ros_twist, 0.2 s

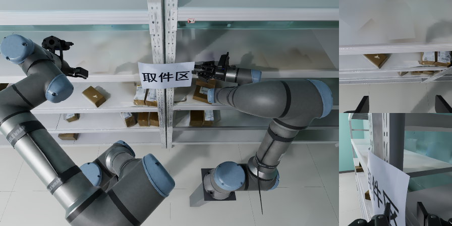R 536 -188 403, 38 90 -21, 92 -39 3, 39. L 372 354 535, 47 0 -88, -3 -100 -1, 88. Camera -166 -34 1143, 50 -2 -86, -2 -100 1

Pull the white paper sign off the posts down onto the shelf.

right_twist: {linear: {x: 0.004, y: 0.030, z: -0.003}, angular: {x: 0.00, y: 0.00, z: 0.00}}
right_gripper: {position: 0.036}
left_twist: {linear: {x: 0.000, y: 0.000, z: 0.000}, angular: {x: 0.00, y: 0.00, z: 0.00}}
left_gripper: {position: 0.088}
